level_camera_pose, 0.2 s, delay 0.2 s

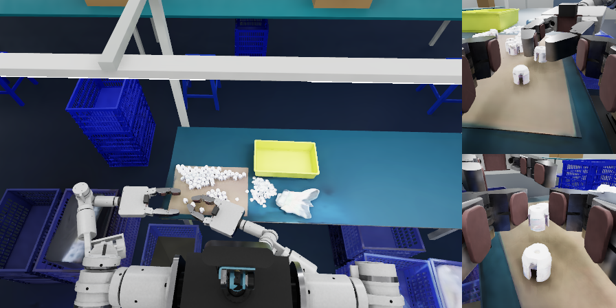R -227 1288 547, -89 13 44, 45 3 89, 26. L -290 1270 545, 99 11 4, 4 3 -100, 100. Camera 1332, -1 83 55, 100 1 0
R443822387411513544545503589026 L428817386599511504504503400100

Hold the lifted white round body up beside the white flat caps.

R443808387411511545545504589025 L434817385600506504504504400061
